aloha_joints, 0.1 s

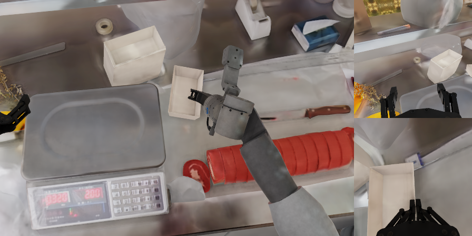R joints 20 0 -22 -83 64 40 -52, 563 -66 65, 64 12 -76, -22 -92 -34, 1. L joints 13 29 -29 -125 -30 46 -25, 469 331 300, 93 -26 -27, -27 -96 0, 72. Camera 120 47 868, 43 -5 -90, -12 -99 0
[0.220, 0.498, -0.506, -2.183, -0.521, 0.803, -0.442, 1.00, 0.347, 0.005, -0.384, -1.449, 1.116, 0.697, -0.911, 0.02]

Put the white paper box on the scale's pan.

[0.220, 0.498, -0.506, -2.183, -0.521, 0.803, -0.442, 1.00, 0.371, 0.069, -0.378, -1.575, 1.230, 0.831, -0.990, 0.00]
